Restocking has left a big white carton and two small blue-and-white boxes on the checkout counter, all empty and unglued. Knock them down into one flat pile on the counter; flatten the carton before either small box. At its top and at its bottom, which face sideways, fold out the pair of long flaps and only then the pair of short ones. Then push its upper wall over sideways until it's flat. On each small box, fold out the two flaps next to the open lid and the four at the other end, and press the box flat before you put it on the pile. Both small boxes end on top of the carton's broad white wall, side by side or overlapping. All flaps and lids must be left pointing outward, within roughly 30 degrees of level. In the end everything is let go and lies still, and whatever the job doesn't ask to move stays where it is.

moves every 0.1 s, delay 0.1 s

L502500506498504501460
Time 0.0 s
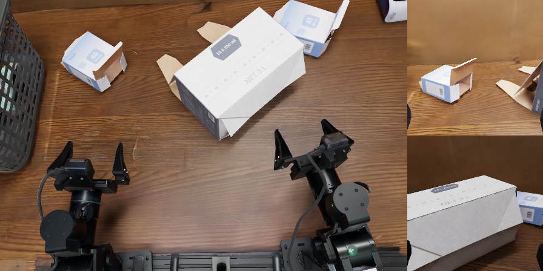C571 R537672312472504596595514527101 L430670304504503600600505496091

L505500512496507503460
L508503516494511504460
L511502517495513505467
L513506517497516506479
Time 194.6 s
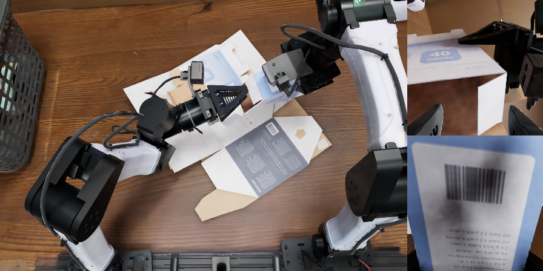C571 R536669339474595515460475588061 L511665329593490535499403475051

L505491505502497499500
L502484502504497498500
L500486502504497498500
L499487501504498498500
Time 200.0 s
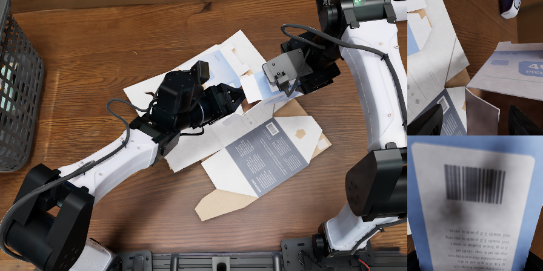C571 R535669339473595515460475588061 L506683334575547547555416497051

L483539490493501495500
L482540488494503491500
L483544486494505488500
L484547484493507486500
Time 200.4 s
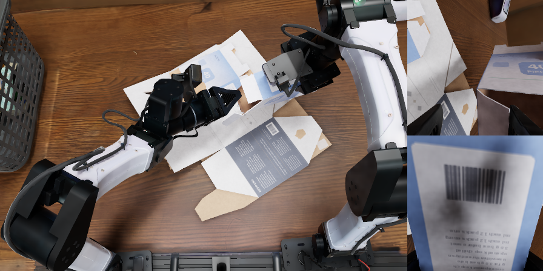C571 R535669339473595515460475588061 L503683335580533550545411487051

L487548483492508485500
L489546482491509485500
L490542481488508489500
L490538481486507493500
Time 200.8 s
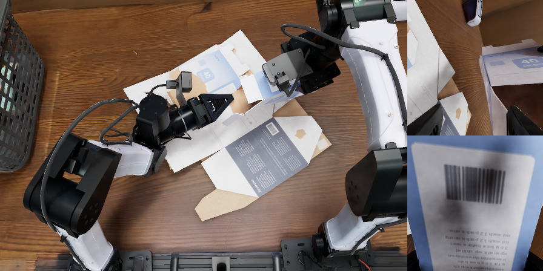C571 R535669339474595515460475588061 L500688334587514547527407477051

L482520477489505495500
L472506475492504496500
L468504473490503499500
L470499473491503500500
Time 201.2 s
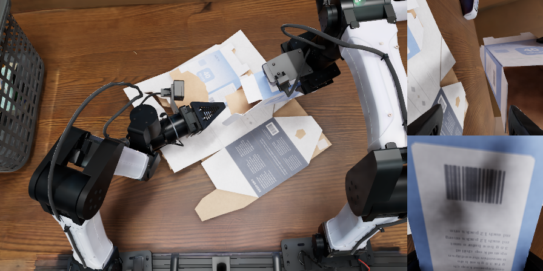C571 R536669339474595515460475588061 L494689330589511545522405480051

L484479478493502502500
L495463483494501503500
L501444486499500503500
L502438491502499504500
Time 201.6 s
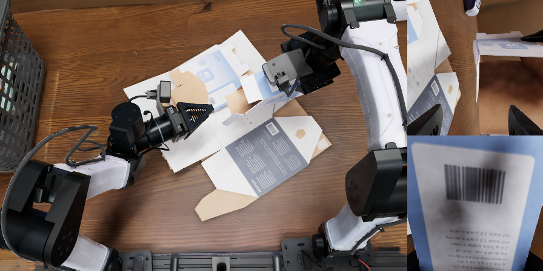C571 R535669339474595515460475588061 L490677325588518544526404488051

L503458497503499502500
L501481500503499501500
L500505501
L500512501496500502500
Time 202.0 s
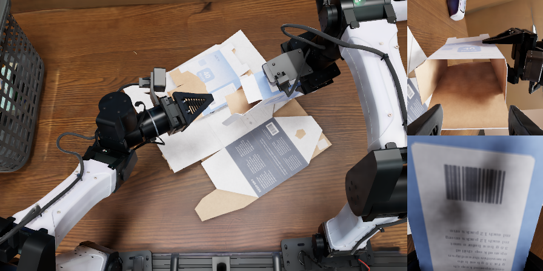C571 R536669339474595515460475588061 L491664324588516545527405483051

L501511500496500501500
L501510500497501501500
L501510500497501501500
L500509500497500501500
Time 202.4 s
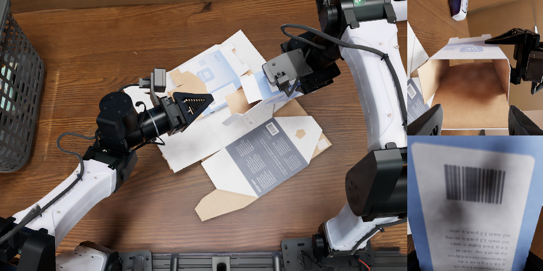C571 R536669339474595515460475588061 L491665324588517545527405483051

L500507500
L500504500
L500504500
L500503500
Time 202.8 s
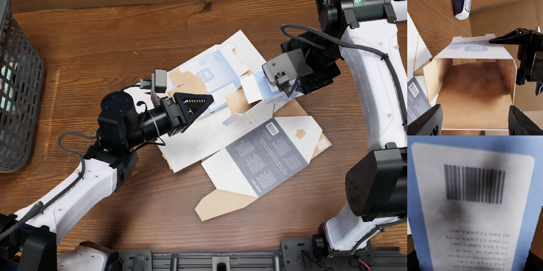C571 R536669339474595515460475588061 L491666324587518545528405485051

hold
hold
hold
R514503497499504499508 L487507494501499503500
R528507494498509497500 L474513489503498506500
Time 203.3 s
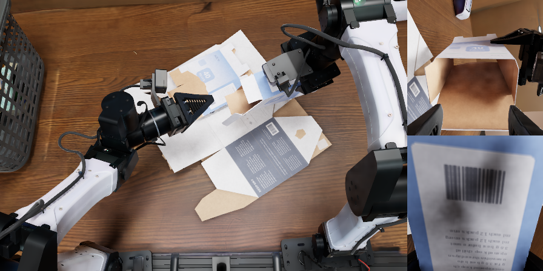C571 R537671339474596513461477589061 L490668324587520545530405486051

R540508491498512496500 L464517483505498508500
R535503493500511495500 L469510485507499506500
R535502496500510495500 L471504486509499506500
R536504499500511495500 L470503486510499507500
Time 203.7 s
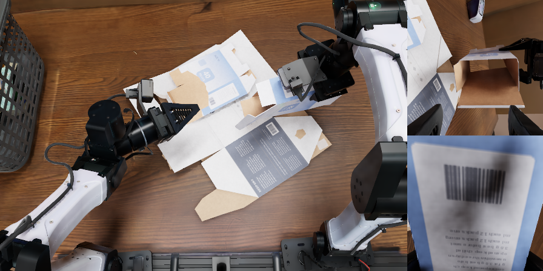C571 R548676336478597509471485595061 L479672321583525550537409484051

R542509499498513495500 L465502485512498507500
R533508500499510495500 L474500488511500506500
R534508501499510495500 L474502487511500506500
R538510500498512495500 L469504486511499507500
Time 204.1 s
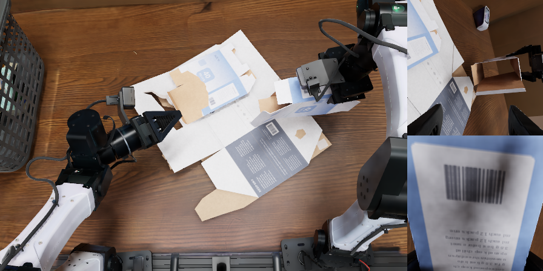C571 R557678335481598509480488597061 L471672319580525555543413477051

R543512500497513494500 L466504485512498508500
R546510502498514493500 L466502485513499509500
R547506506500514493500 L466502484514500509500
R549501508501514493500 L466503484514500509500
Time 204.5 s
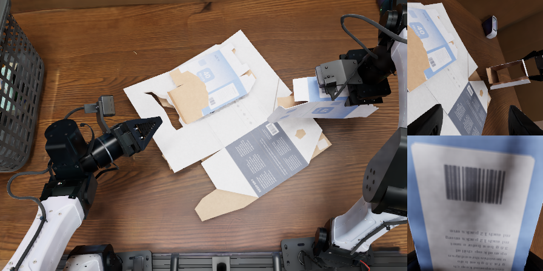C571 R570681334486599507494492600061 L458673317573526563552419473051

R550502507501514492500 L467503484515500509500
R551502507501514492500 L468502484515500509500
R549503505500514492500 L470502483515501509500
R550504504499514492500 L483496489513502508500
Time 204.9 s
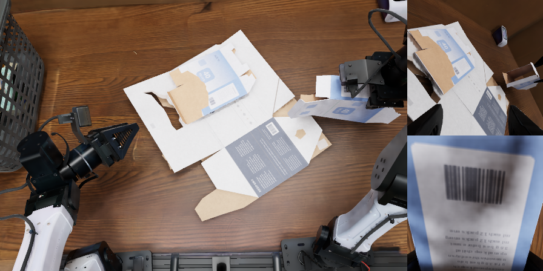C571 R583685333491599505509496600061 L445674314567525570561428467051

R550505502498514492500 L495490495511504506500
R549504501498514493500 L501487498508504505500
R550506501498514492500 L500488499506502503500
R550507502498515492500 L499487500506501502500
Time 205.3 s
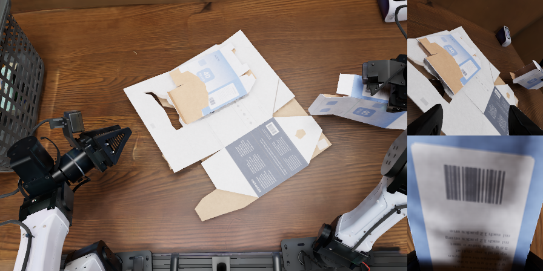C571 R598689332496600501525500597061 L444674313567525570564433462051

R544506502498514492500 L499486501506501501500
R531513499499509493500 L499487501505501501500
R519519496501505494500 L499488501505501501500
R507517491509503494500 L499488501505501501500
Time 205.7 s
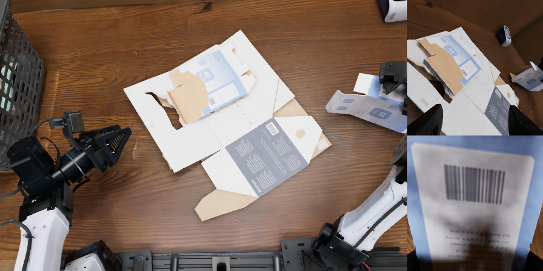C571 R606694333500600500533500595061 L444673313567524570564434461051

R498511483515502494500 L499489501504501501500
R496504477520501492508 L499491500503501500500
R496508475520501492500 L499495500
R494513474519500493500
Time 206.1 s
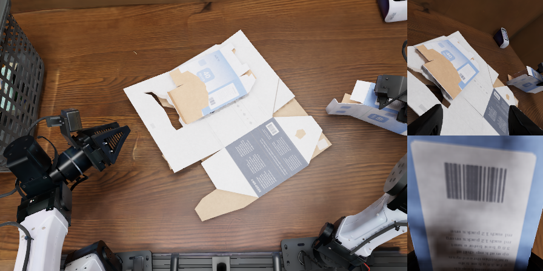C571 R604696327510596527534471590062 L444671313568522570564435458051

R493516473518499493500
R494513478510499496500
R494511483510498496500
R497506491513498494500
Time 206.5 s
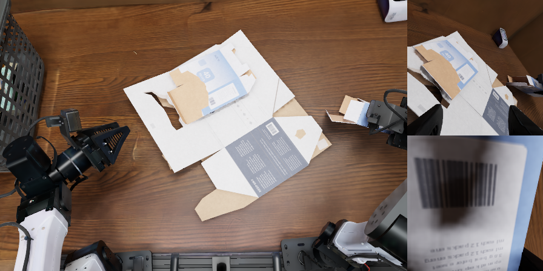C571 R602703320514590541532457584060 L443670313568522570564436458051

R498502492513498494500
R498500493511498495500
R499499495510498496500
R499499495509498496500
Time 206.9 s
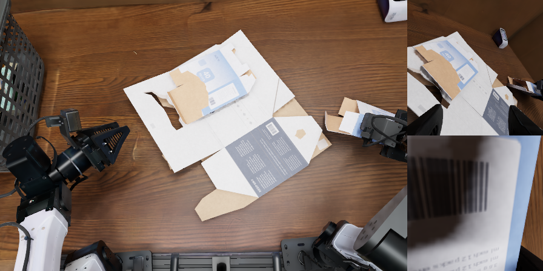C571 R601706318517585550530447580060 L443670313568522570564436458051

R500498496509499496500
R500498496509499495500
R501498495509499495500
R501497496507499496500
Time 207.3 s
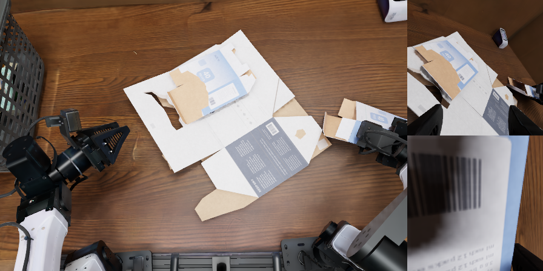C571 R600708316519580557529440575060 L443670313568522570564436458051

R502495498505499497500
R503493501503499497500
R504491502503499496500
R505491502503500496500
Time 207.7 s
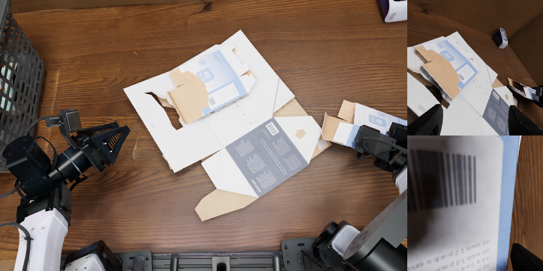C571 R599709315518579558528439574060 L443670313568522570564436458051

R505491502503500496500
R505493502502500497500
R503496501
R502498501
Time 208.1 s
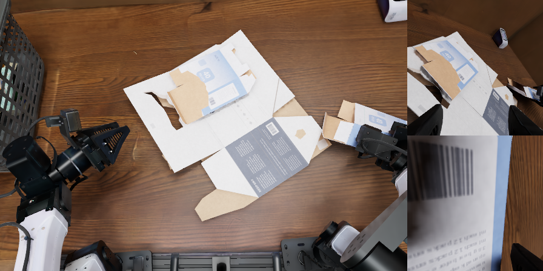C571 R600707315520578560527437573060 L443670313568522570564436458051

R501498501
R501498501
R501498501
hold
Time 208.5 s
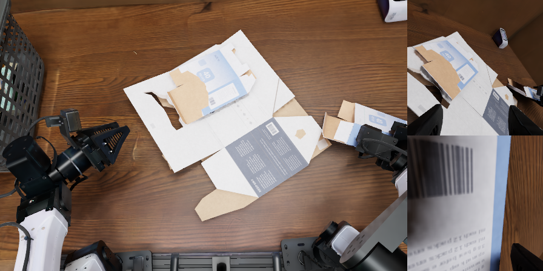C571 R600707315520578560526437573060 L443670313568522570564436458051

hold
R500507501506500498490
R499515501512500497490
R494521496515500499460
R489524493516499501460
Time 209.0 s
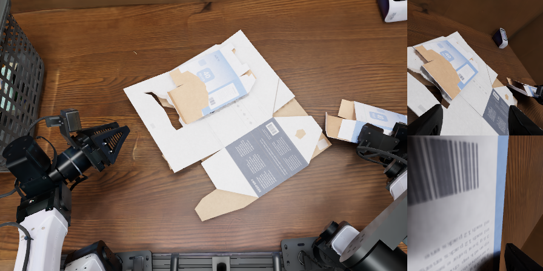C571 R603706317528564571519424562032 L443670313568522570564436458051

R488520495517499502468
R485522493516499504487
R481500493511499506494
R479472496508499506495
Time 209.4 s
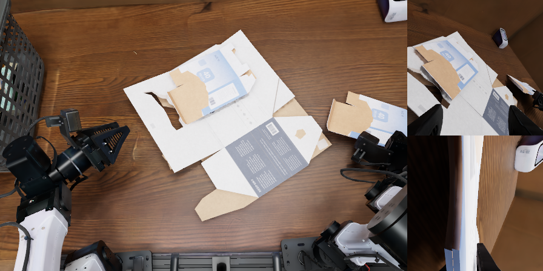C571 R603707317532544584511411543006 L443671313568522570564436458051

R477445502510499502495
R479429509514500497495
R470454511509500499495
R466477510505501501495
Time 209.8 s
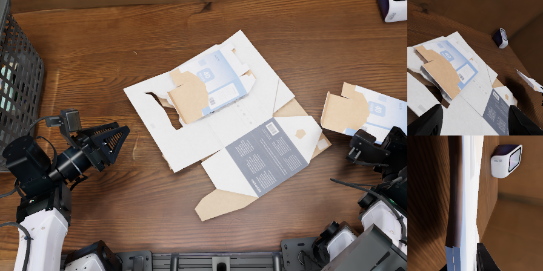C571 R593690318529536589509407535006 L443671313568522570564436458051

R465495508501502503495
R479504502499504504495
R480506501498506504495
R475504505499505503495
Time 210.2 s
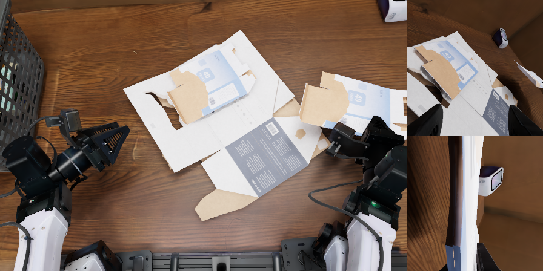C571 R582686321526534590507406533006 L443670313568522570564436458051

R468500507500504502495
R472497509501506502495
R475493511501507502495
R477487514503508501495
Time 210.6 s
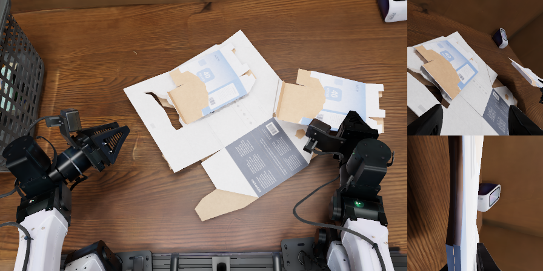C571 R567685324521533592505405532006 L443670313568522570564436458051

R486483513504508501495
R484481514505506501495
R476483514505504501495
R473485514505502502495
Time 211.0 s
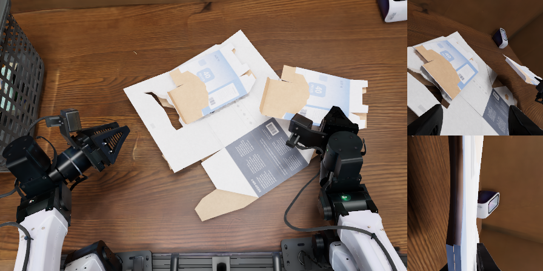C571 R558684328521533592504405532006 L443670313568522570564436458051

R471487514504496502495
R468487514504491503495
R469488514503489502495
R463490515502484502495
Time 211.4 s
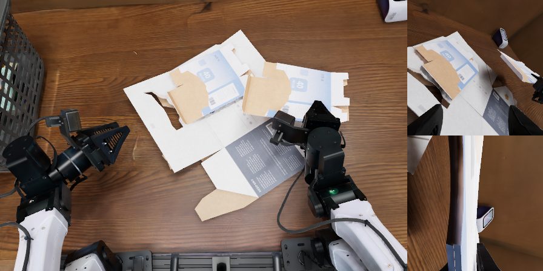C571 R549683331513531594502405531006 L443671313568522570564436458051

R457491515502480502495
R451492516502476501495
R448493516501473501495
R447494515501472500495
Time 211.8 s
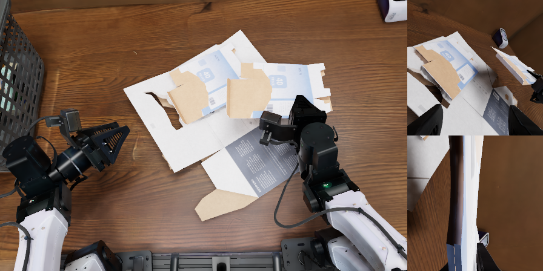C571 R539683335495530595498405530006 L443671313568522570564436458051

R448494514501473501495
R459494510501479501495
R463497505501480500495
R465498502501480500495
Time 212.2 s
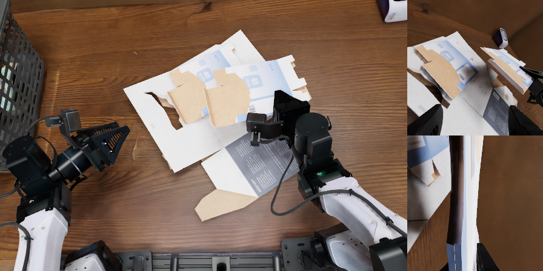C571 R528683337474530592492405529006 L443671313568522570564436458051

R470498502501483500495
R473496504501485501495
R475493506502487501495
R478493507502489501495
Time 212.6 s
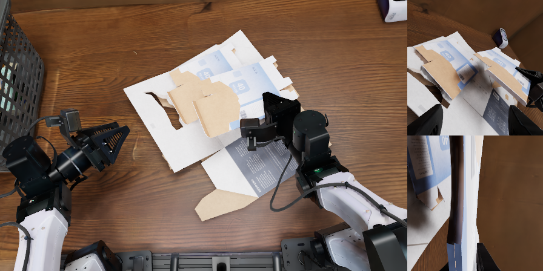C571 R521684337461530587488405528006 L443671313568522570564436458051

R480493507502491501495
R482494507501492501495
R483494507501492500495
R482494506501492500495
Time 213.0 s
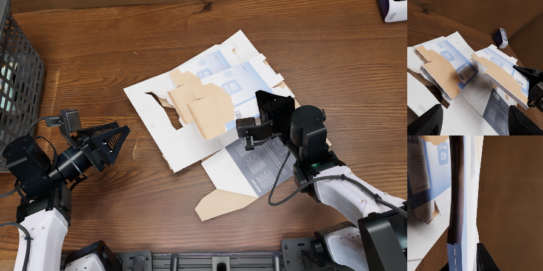C571 R518684338455530584487405526006 L443671313568522570564436458051

R484495506501493500495
R487496505501494501495
R489496504501496501495
R491495504501497501495
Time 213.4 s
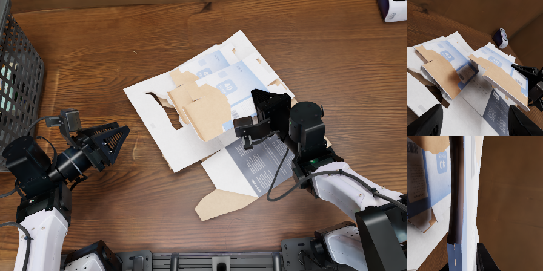C571 R515684339451530582485404526006 L443671313568522570564436458051

R492495504
R493495504
R493496504
R494496503
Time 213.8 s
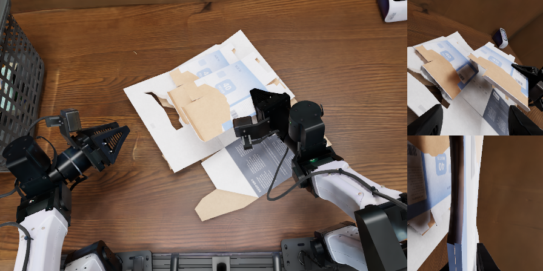C571 R515683339450529582486404525006 L443671313568522570564436458051

R495498502
R497499501
hold
hold
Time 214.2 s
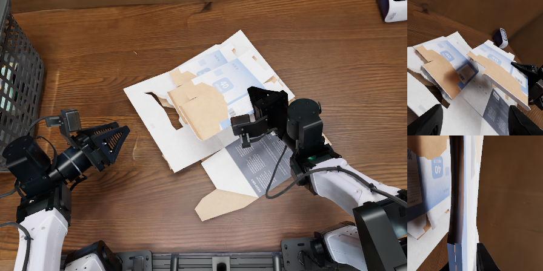C571 R514683340449529581485404525006 L443671313568522570564436458051

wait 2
R502515499498500499495
R505530498497501499495
R507544496494501498495
R509543491492501497495
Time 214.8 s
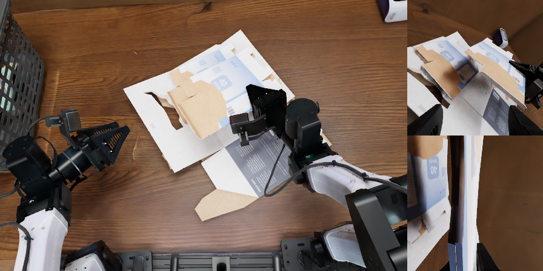C571 R513686342449526582486403522006 L443670313568522570564436458051

R506537498495501498495
R502525507500500500495
R502526508
R503524506
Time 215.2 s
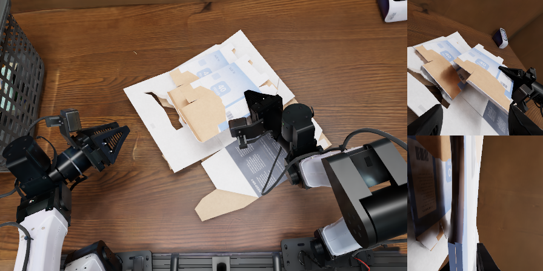C571 R512696343448529580485404525006 L443670313568522570564436458051

R504514507
R506514505
R507515503
R508514503
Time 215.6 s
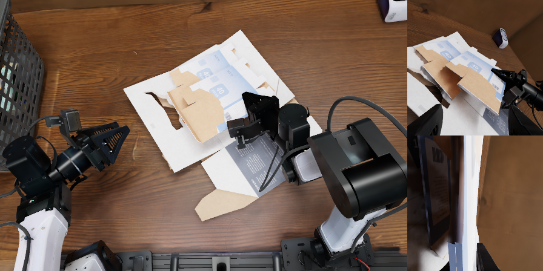C571 R511700344447528580486404524006 L443670313568522570564436458051

R508512503
R508512503
R507512503
R508510502
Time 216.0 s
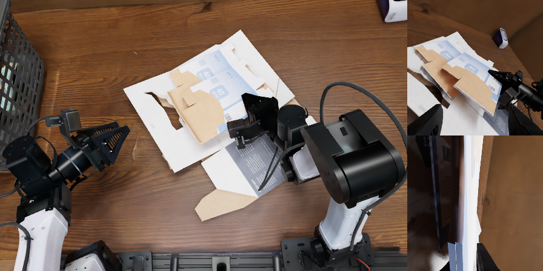C571 R511702345447528580486404524006 L443670313568522570564436458051

R508507501
R508504501
R508504501
R508504501
R508504500
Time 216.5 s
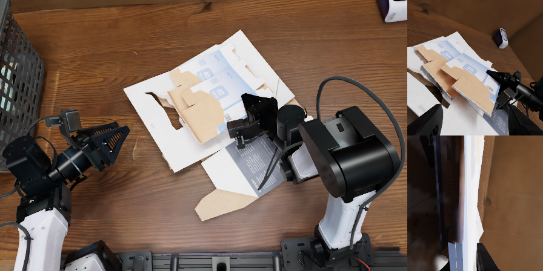C571 R511703346447528580486404524006 L443670313568522570564436458051

R506503500
R504503499
R502503498
R502503498
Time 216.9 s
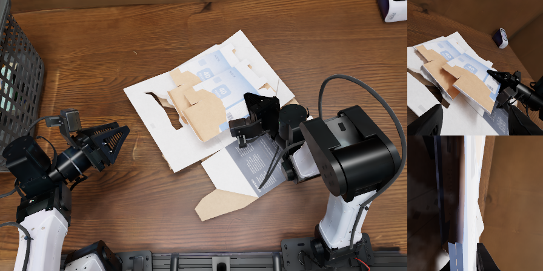C571 R513704346449528581486404524006 L443670313568522570564436458051

R501503498
R501502498
R501502498
R501502498
R501502498
R501502498
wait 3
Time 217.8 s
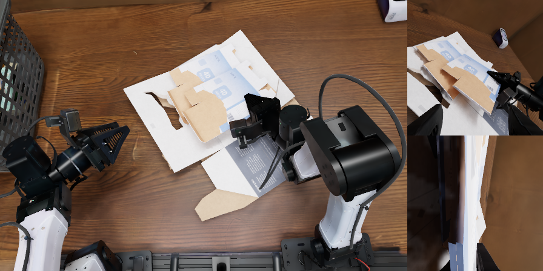C571 R513704346449529581485404525006 L443670313568522570564436458051

hold
R496496504495501495540
R493493508489501491540
R493481512490501489540
R494473513492501490520
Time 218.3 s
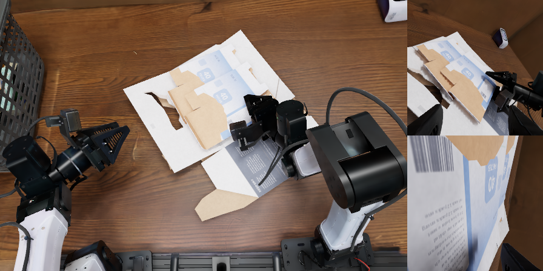C571 R514709344453549573477413543053 L443670313568522570564436458051

R497478507491500489511
R499482502490499488500
R501484497490499488500
R502484494490499488500
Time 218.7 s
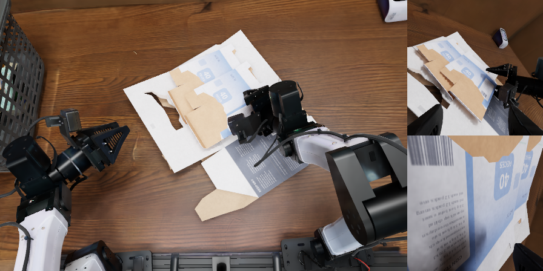C571 R516709341463572558465431563063 L443670313568522570564436458051

R505484492490499488500
R508484490491499489500
R509487485495498493500
R511491480499498497500
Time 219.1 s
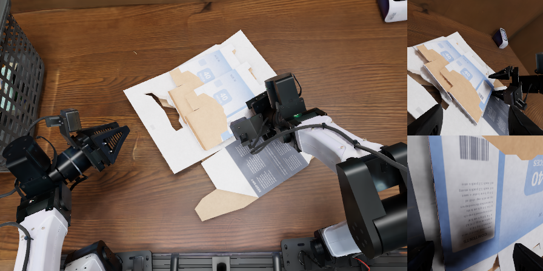C571 R520710334471584545458446573063 L443670313568522570564436458051

R510494479501498499500
R510481477505499503500
R509462482510499507500
R505442490517499510500
